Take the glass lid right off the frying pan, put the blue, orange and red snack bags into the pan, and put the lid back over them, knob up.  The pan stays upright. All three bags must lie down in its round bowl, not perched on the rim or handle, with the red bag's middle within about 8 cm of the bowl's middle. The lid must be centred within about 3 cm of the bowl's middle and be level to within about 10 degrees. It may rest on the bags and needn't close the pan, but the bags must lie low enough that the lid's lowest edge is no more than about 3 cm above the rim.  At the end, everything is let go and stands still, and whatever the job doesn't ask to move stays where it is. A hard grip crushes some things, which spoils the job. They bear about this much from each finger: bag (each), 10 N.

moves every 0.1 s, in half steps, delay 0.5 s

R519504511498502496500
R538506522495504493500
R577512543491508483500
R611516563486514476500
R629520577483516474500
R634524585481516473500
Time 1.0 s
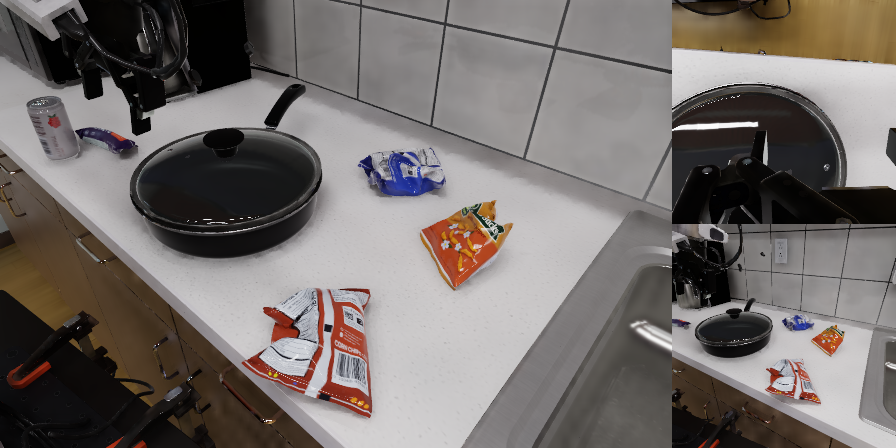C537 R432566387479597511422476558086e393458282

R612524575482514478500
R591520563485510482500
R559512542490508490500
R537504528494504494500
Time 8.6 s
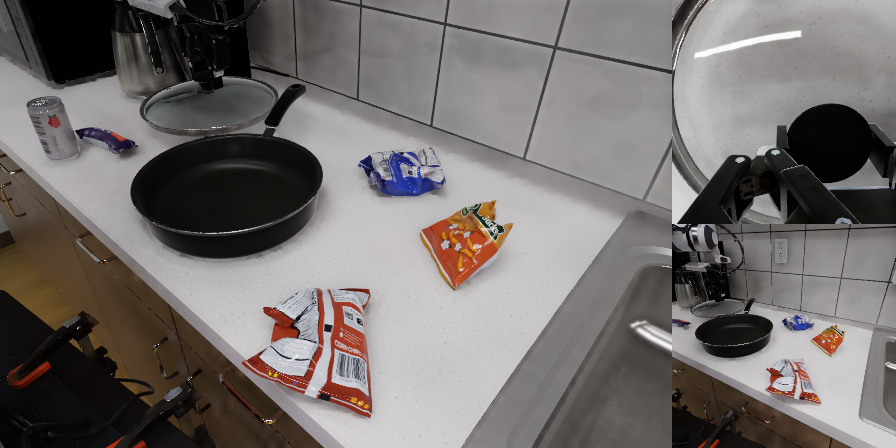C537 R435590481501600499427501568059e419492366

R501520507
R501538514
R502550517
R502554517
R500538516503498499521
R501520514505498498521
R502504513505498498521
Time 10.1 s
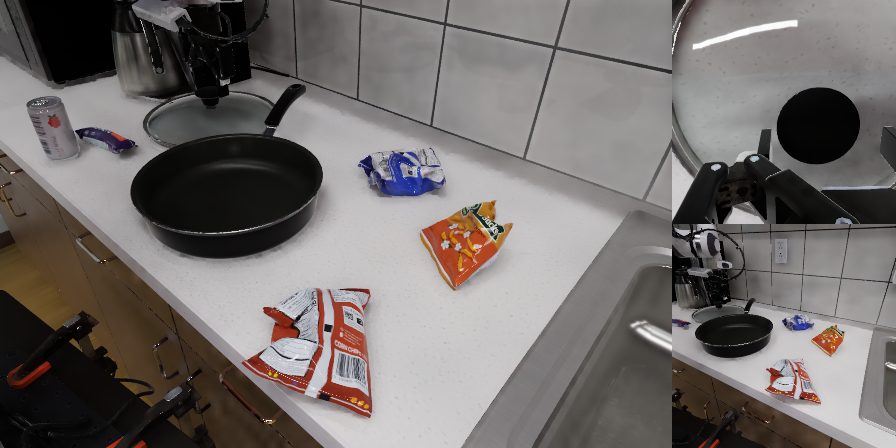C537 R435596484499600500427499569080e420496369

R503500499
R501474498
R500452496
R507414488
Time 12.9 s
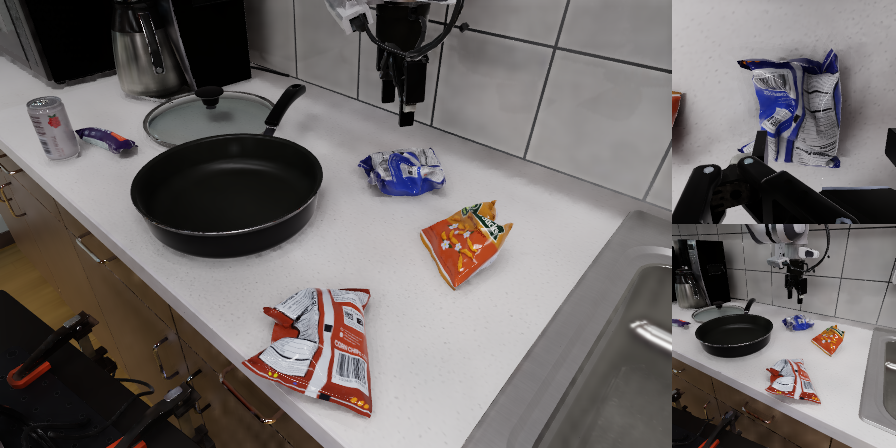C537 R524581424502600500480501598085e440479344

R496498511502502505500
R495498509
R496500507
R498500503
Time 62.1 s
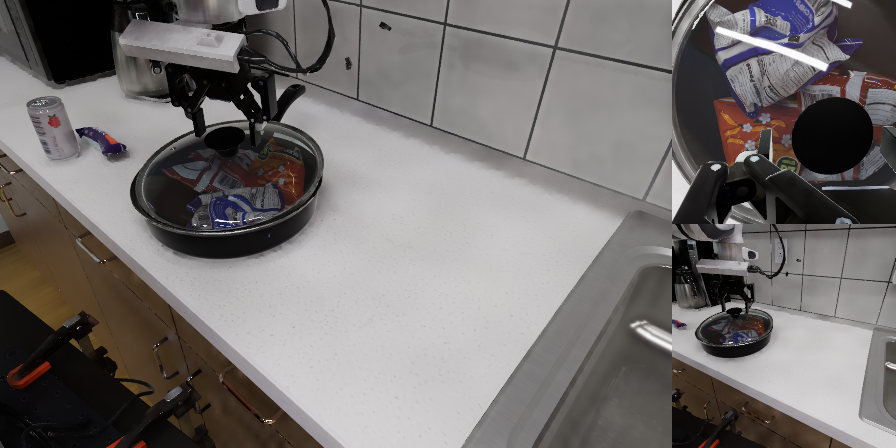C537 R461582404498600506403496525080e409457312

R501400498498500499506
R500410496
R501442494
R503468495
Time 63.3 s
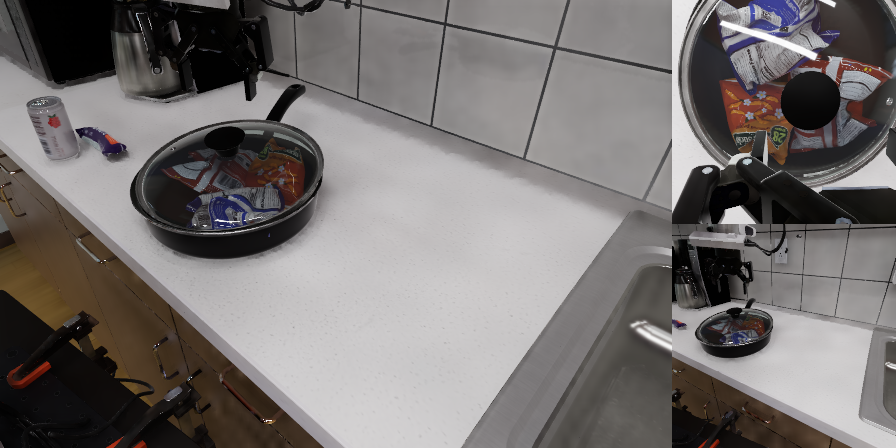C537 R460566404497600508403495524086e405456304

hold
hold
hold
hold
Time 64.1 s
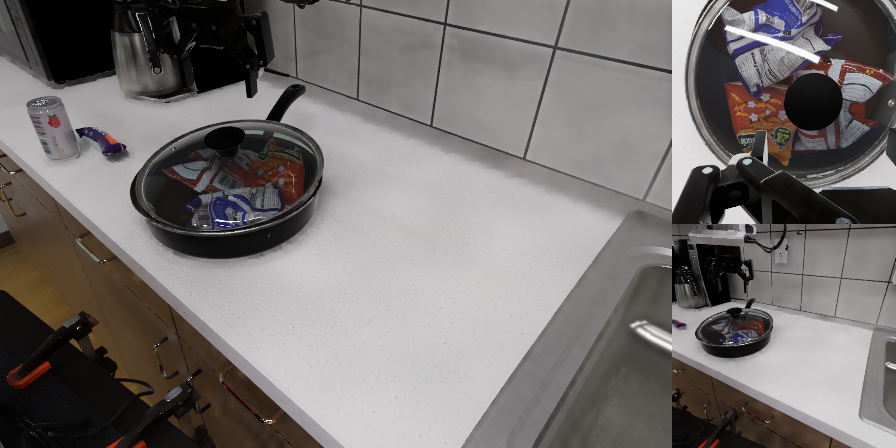C537 R460565404498600506403497525086e405456304

hold
hold
hold
hold
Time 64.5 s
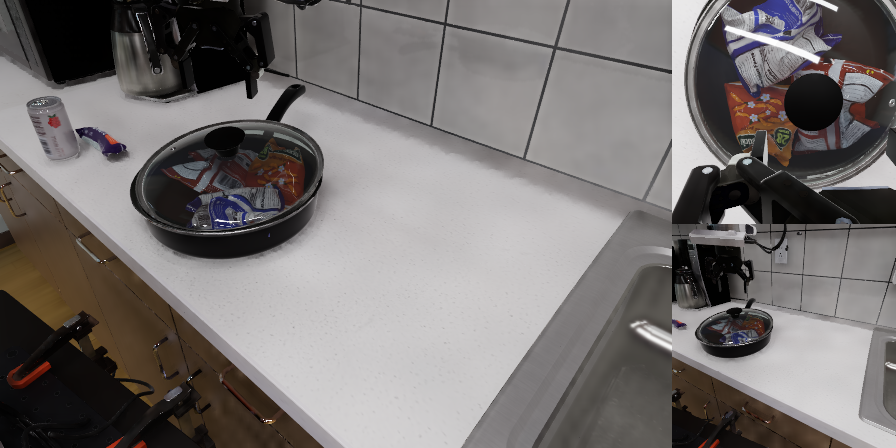C537 R460565404498600506403497525086e405456304

hold
hold
hold
hold
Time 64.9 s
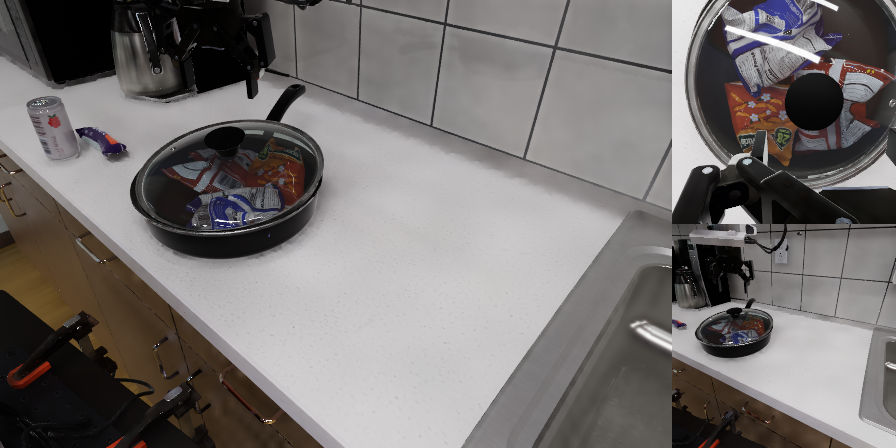C537 R461565404498600506403497525086e405456304

done
